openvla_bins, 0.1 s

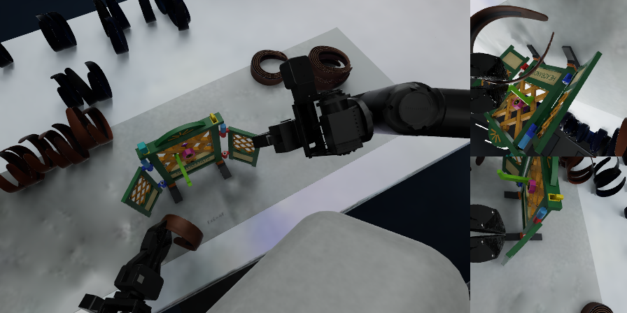R 52 -38 671, -44 4 90, 85 -30 43, 0. L -170 166 682, 21 -70 68, -47 -69 -56, 3. Camera 872, 0 -38 -93

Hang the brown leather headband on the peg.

128 128 128 128 128 128 0 129 123 129 131 133 114 0
